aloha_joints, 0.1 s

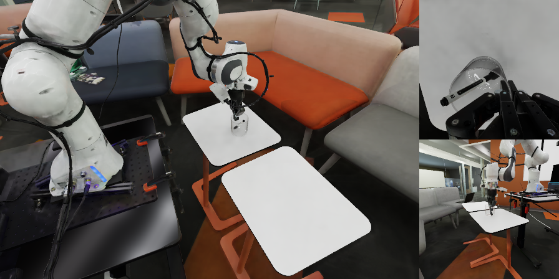R joints 9 47 7 -110 -19 156 29, 570 173 62, -1 -4 -100, -2 100 -4, 6. Camera 221 -552 703, 20 69 -70, 94 -34 -7
[0.160, 0.822, 0.123, -1.920, -0.325, 2.720, 0.500, 0.07]

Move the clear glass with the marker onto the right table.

[0.159, 0.816, 0.124, -1.923, -0.325, 2.717, 0.499, 0.00]
